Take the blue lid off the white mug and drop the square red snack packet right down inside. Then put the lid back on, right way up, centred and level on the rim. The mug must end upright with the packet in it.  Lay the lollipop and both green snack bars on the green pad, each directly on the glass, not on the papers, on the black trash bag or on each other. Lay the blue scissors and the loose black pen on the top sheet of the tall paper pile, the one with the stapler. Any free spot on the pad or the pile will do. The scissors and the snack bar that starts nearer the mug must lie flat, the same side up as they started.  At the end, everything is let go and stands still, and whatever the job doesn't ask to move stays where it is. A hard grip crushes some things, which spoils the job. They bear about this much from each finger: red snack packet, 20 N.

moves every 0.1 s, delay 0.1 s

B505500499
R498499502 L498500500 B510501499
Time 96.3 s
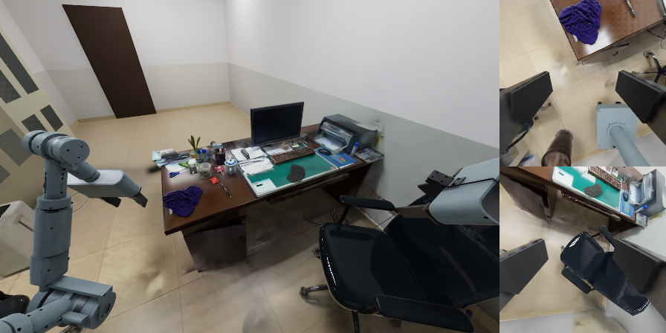C537 R608586325501583556579464550088e676572267 L396618351501594533600500499088e393618281 E500537

R498499502 L498501500 B515501499
B518501499
B519502499
B519502500
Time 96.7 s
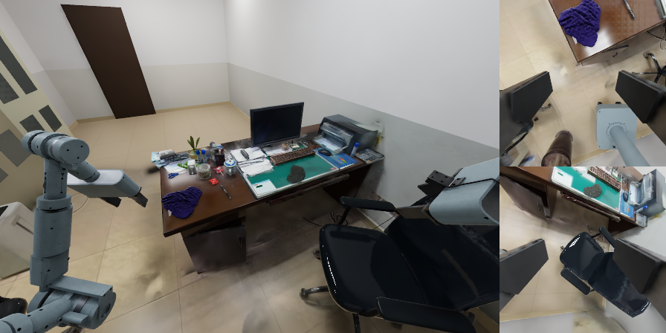C536 R606587328501583556579464551088e673573270 L394619354501594533600500499088e391619284 E500537

B519502500
B519502500
B519503500
B519503500
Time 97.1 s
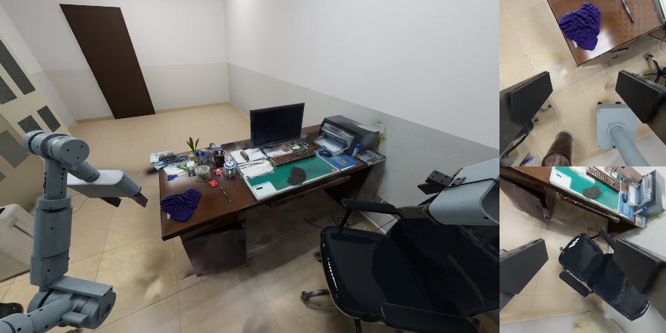C536 R609585328502583556579464550088e676572269 L397618355501594533600500499088e393618285 E500537

B519503499
B519503499
B519503500
B519503500
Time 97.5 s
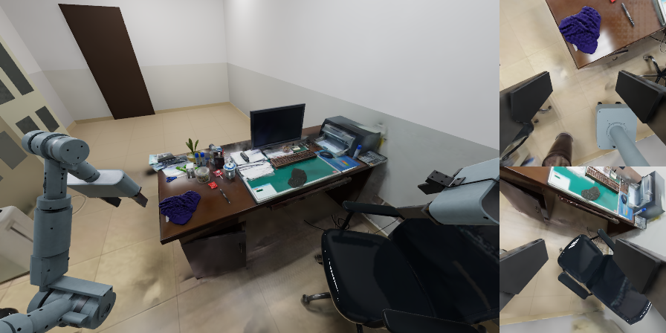C537 R607587327502583556579464550088e674573268 L395619353501594533600500499088e391620283 E500537

B519503499
B519503499
B519503500
B519503500
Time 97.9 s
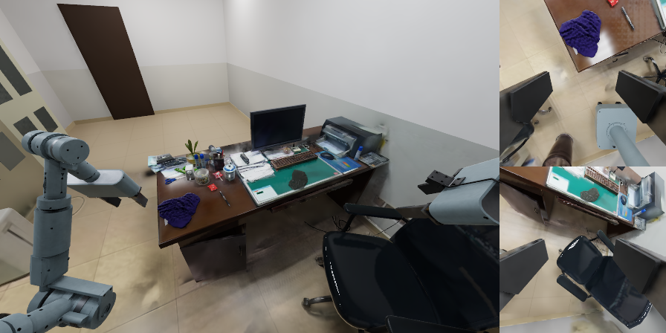C536 R605583330501583556579464551088e673570271 L393616355500594533600500499088e390616285 E500537

B519503499
B519502499
B519502500
B519502500
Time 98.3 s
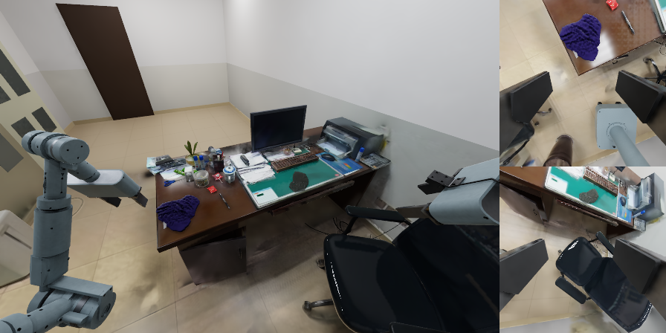C537 R610583326502583556579464550088e677569267 L398615354501594533600500498088e394616284 E500537

B519503500
B519503499
B519503499
B519503500
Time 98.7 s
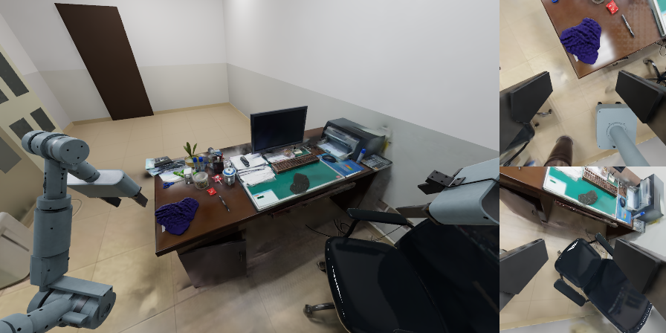C536 R603586329501583556578464551088e671572271 L391618353500594533600500500088e388619283 E500537

B519503500
B519503500
B520503500
B520503499
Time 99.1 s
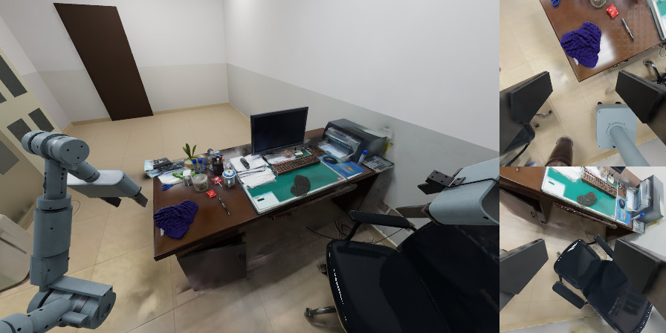C537 R606583323501583556579464550088e673569264 L394615349501594533600500499088e391615279 E500537

B519503499
B519503499
B519503500
B519503500
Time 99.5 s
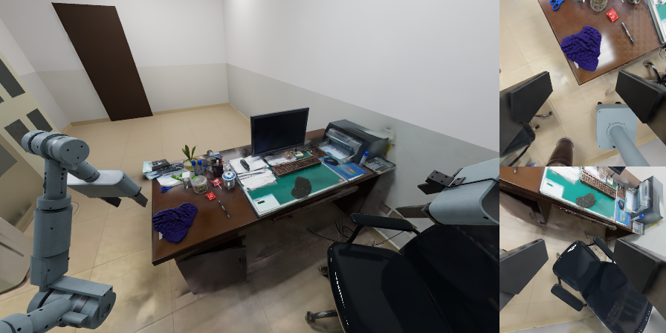C538 R607587324501583556578464551088e674573266 L395619349500594533600500500088e392619278 E500537

B519503500
B519502499
B519502499
B519502500
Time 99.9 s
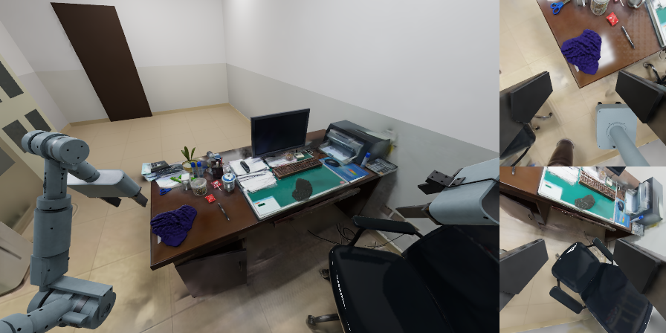C537 R608586326502583556579464550088e675572268 L396618354501594533600500498088e392619283 E500537

B519503500
B519503500
B519503499
B519503499
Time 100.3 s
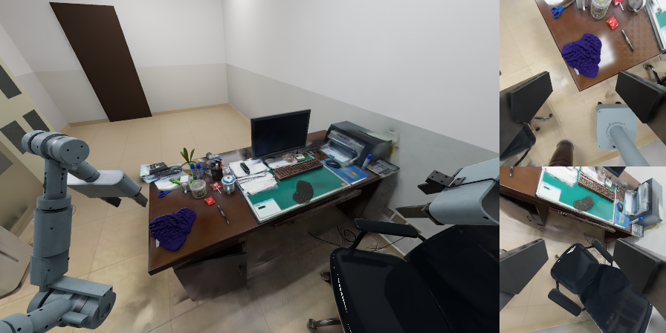C537 R605589329501583556579464550088e672576270 L393622355501594533600500499088e389622285 E500537

B519503500
B519503500
B519503500
B519503499
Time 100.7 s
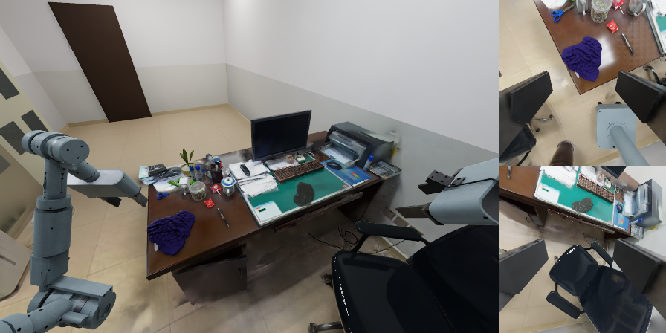C537 R608583327500583556578464552088e677569270 L396615349500594533600500501088e394615279 E500537

B519503499
B519503500
B519503500
B519503499
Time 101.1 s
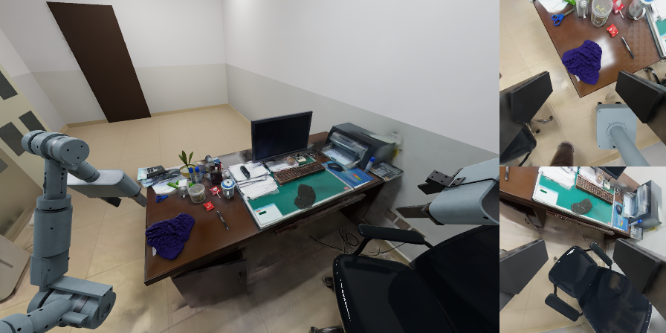C536 R611583330501583556578464551088e678569271 L399615355500594533600500499088e395615284 E500537

B519503500
B519503500
B519502499
B519502499
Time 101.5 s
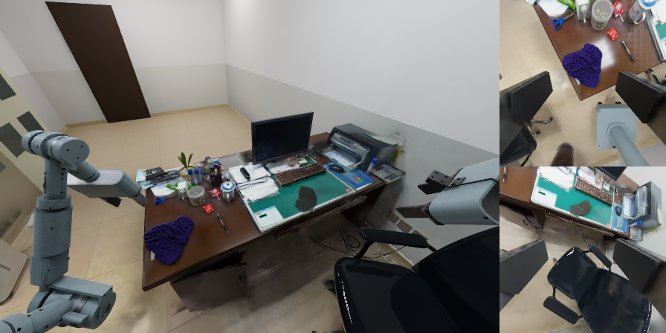C537 R604590327501583556579464550088e672576269 L392622353501594533600500499088e389622283 E500537

B519502500
B520503500
B520503499
B520503499
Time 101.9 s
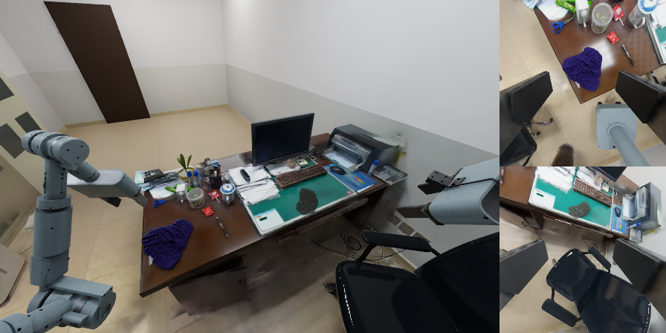C537 R609587326501583556579464551088e676573268 L397619352500594533600500499088e394619282 E500537

B519503500
B519503500
B519503500
B519503500
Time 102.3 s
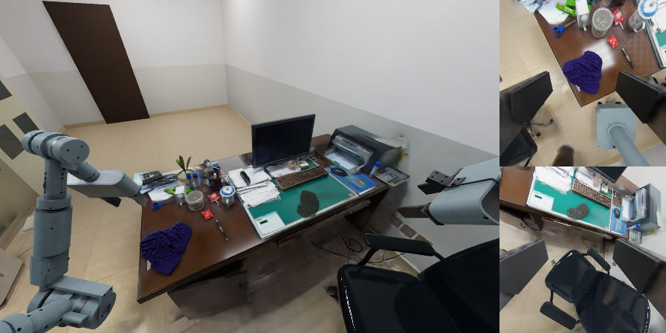C537 R611589327501583556579464551088e678576269 L399622352500594533600500499088e395622282 E500537

B519503499
B519503500
B519503500
B519503499
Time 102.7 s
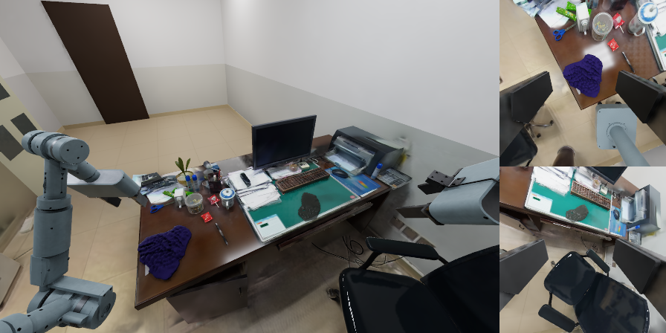C537 R607585331502583556579464550088e674571272 L395617357501594533600500499088e391618287 E500537

B519503499
B519503500
B519503500
B519502499
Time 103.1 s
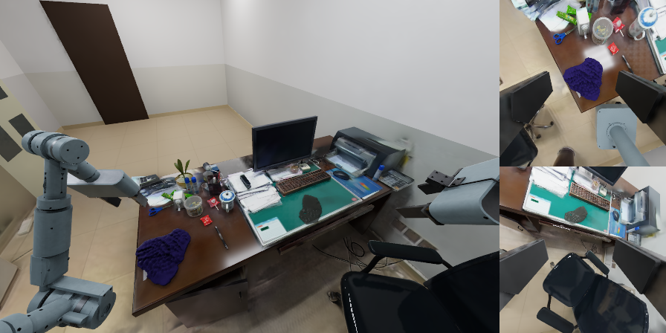C536 R606585327501583556579464551088e673571268 L394617352500594533600500499088e391617282 E500537

B519502499
B519502500
B519503500
B519503499
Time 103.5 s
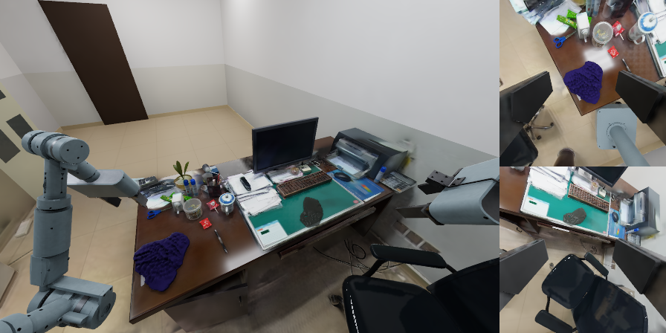C537 R608584330501583556579464551088e675571272 L396617356500594533600500499088e392617285 E500537

B519503499
B519503500
B519503500
B519503499
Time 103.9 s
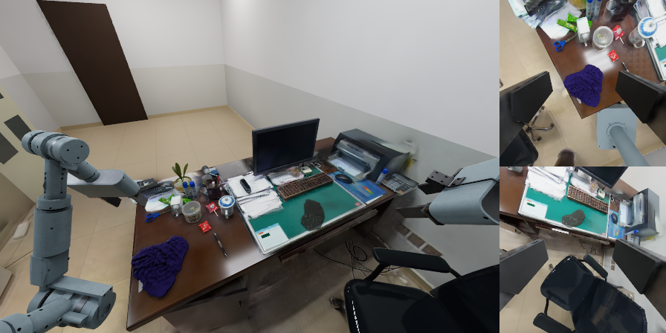C537 R609585326502583556579464550088e677571267 L397617353501594533600500499088e394617282 E500537

B519503499
B519503500
B519503500
B519503500
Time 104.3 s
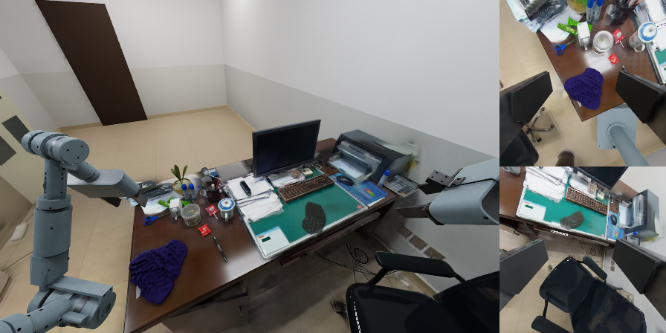C536 R607585330501583556578464551088e675571272 L395617354500594533600500500088e392617284 E500537

B519503499
B519503499
B519503500
B519503500
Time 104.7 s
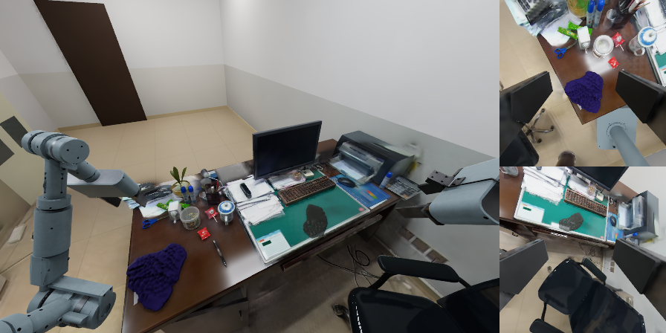C536 R607586328501583556578464551088e674573270 L395619353500594533600500499088e392619283 E500537

B519502500
B519502500
B519502499
B519503499
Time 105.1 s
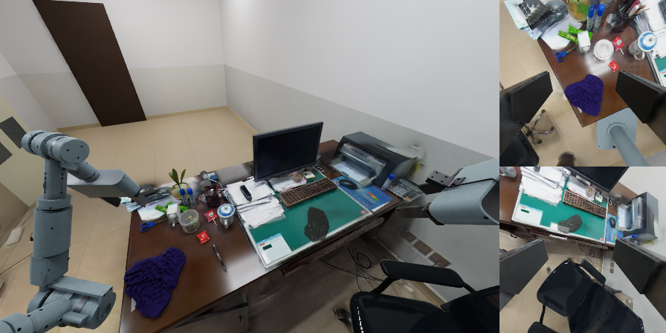C537 R604586330503583556580464549088e670572270 L392618360501594533600500497088e387619290 E500537

B519503500
B519503500
B520503499
B520503499
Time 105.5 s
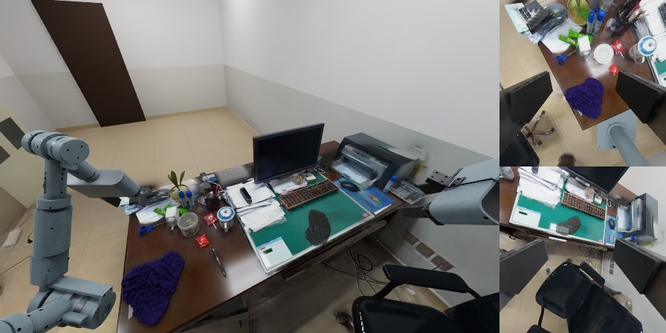C537 R606586325502583556579464550088e674572267 L394619352501594533600500499088e391619281 E500537

B519503500
B519503500
B519503499
B519503500
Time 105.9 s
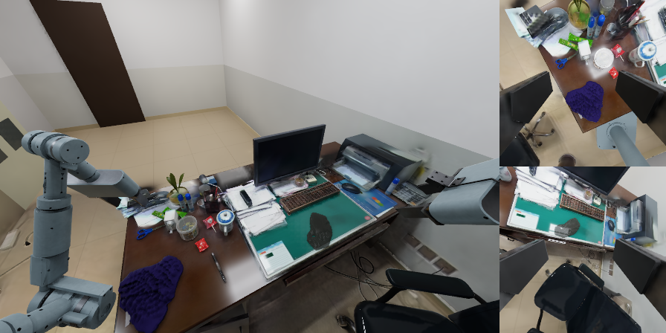C536 R605585328501583556579464550088e672571270 L393617354501594533600500499088e390617284 E500537

B519503500
B519503500
B519503499
B519503499
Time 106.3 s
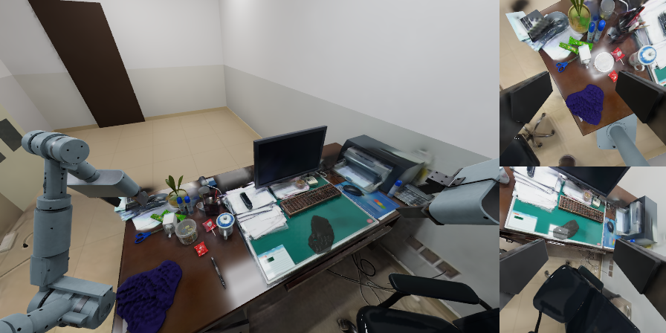C537 R609585327502583556579464550088e676571268 L398617355501594533600500498088e394617285 E500537

B519502500
B519502500
B519502500
B519503499
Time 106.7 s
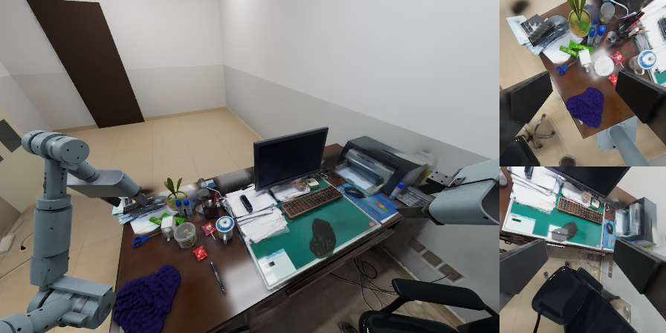C537 R607587329502583556579464550088e674574270 L395620357501594533600500498088e391620286 E500537

B519503499
B519503499
B519503500
B519503500
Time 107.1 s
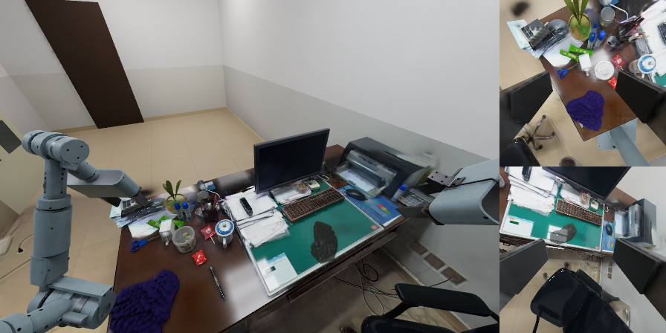C537 R607586327502583556579464550088e674573268 L395619354501594533600500498088e391619284 E500537

B519503500
B519503500
B514502500
B509502500
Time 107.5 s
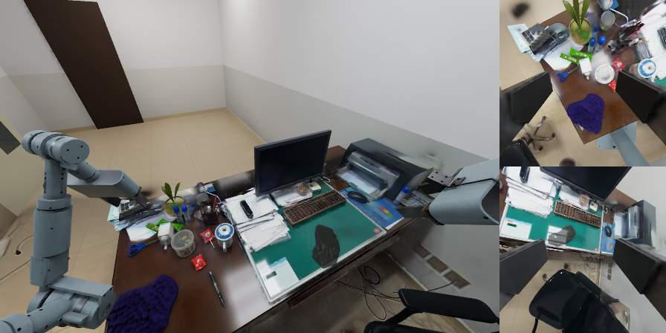C536 R607583326502583556579464550088e674569266 L395615354501594533600500498088e391616283 E500537

B505502500
hold
hold
hold
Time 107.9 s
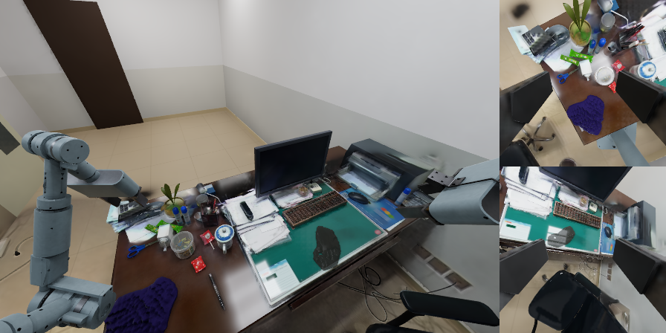C536 R608584325501583556579464551088e676570267 L396616351500594533600500499088e393617281 E502539

E571589
E571589
E526543
E502508
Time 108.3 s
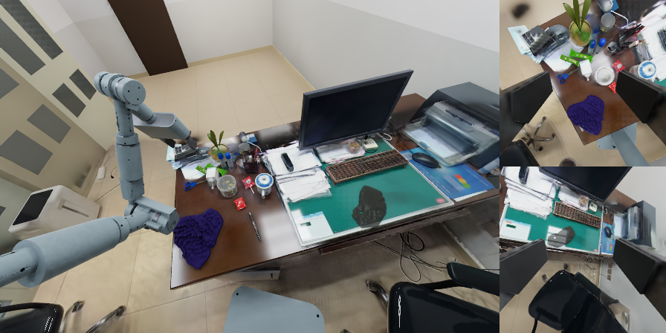C552 R624581302514583555588464532088e677567231 L423613373508594532597500477088e404613305 E514553

hold
hold
R490506505499500501460
R479512511499499501460
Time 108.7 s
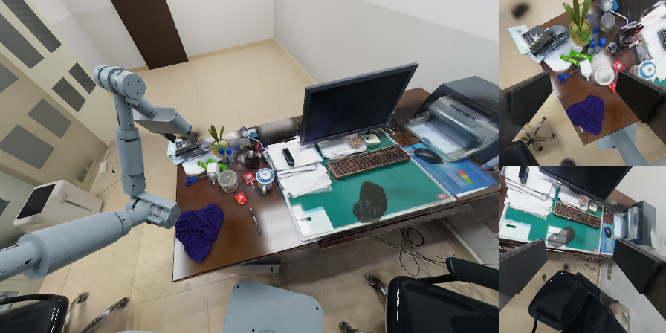C553 R620581300514583555588465532080e673568229 L420613372508594532597500477088e401614304 E514554

R466520517498499502465
R457526521497499503483
R452528524496498503494e480498535
R451528524496498503500e479495534
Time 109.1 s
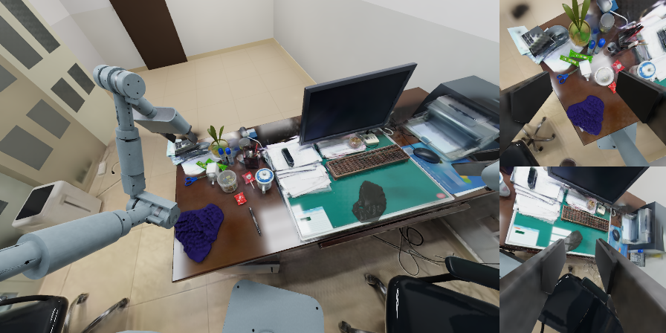C553 R602592310509585551589470534038e665570243 L419613371508594532597500477088e401614304 E514554

R453528524497498502500
R451528524497498502500
R451528523496498503500
R452528523497498503500
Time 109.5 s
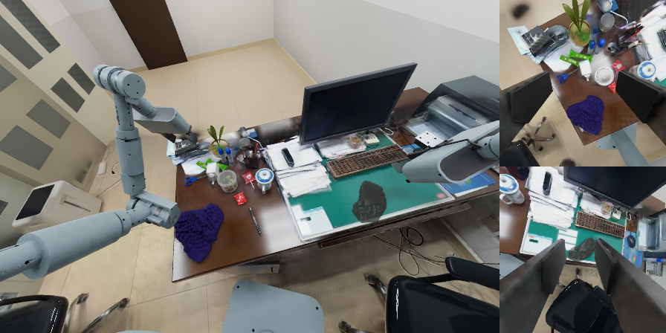C553 R585602319505587548589474537038e655570256 L419613371508594532597500477088e401614304 E514554

R452529523497498502500e468507527
R451529523496498503500e466507526
R451528523496498503500
R451529522497499503500
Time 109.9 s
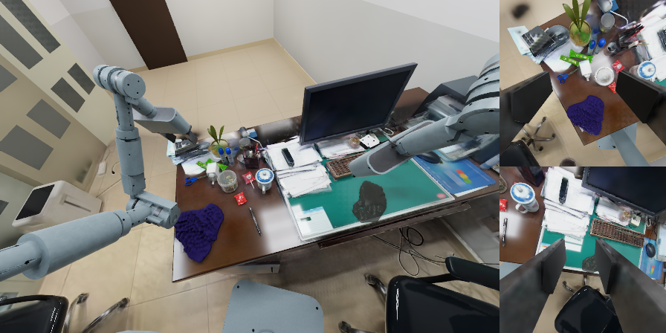C553 R561615331499590544589481541038e638575268 L419613371508594532597500477088e401614304 E514554

R450529521497499503500
R450529519496498503500
R452529520496499503500
R452529520497499503500e454519511
